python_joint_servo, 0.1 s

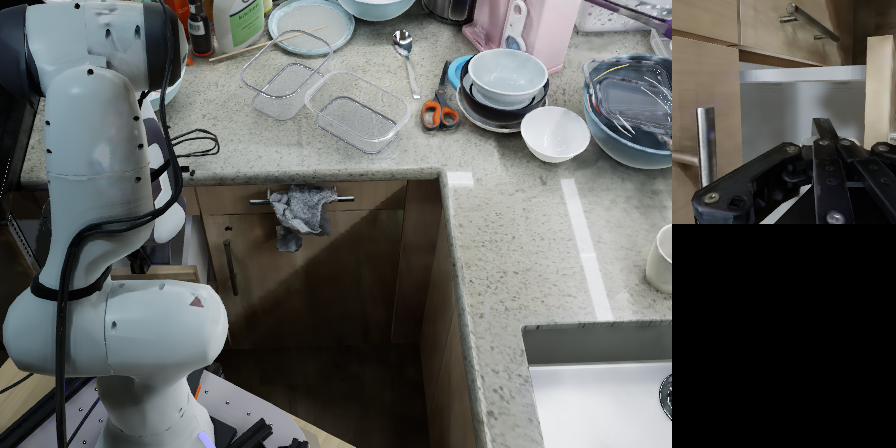R joints 29 36 12 -138 -129 148 50, 339 277 -127, 51 1 -86, -78 -43 -46, 0. Camera -286 -434 1137, 53 27 -81, 45 -89 0
arm.servo_j([0.510, 0.634, 0.206, -2.410, -2.251, 2.592, 0.875])
arm.gripper.move(0.000)

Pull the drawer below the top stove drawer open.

arm.servo_j([0.512, 0.790, 0.192, -2.264, -2.271, 2.571, 0.852])
